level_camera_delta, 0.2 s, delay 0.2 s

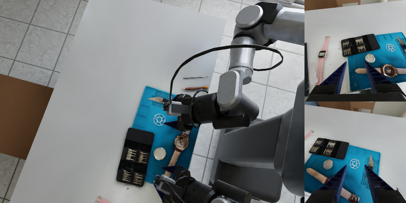R 49 888 152, -71 71 1, 1 0 100, 58. L 26 887 -62, -64 71 29, 41 0 91, 60. Camera 972, 0 98 22, 100 0 0

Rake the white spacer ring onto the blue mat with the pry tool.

done
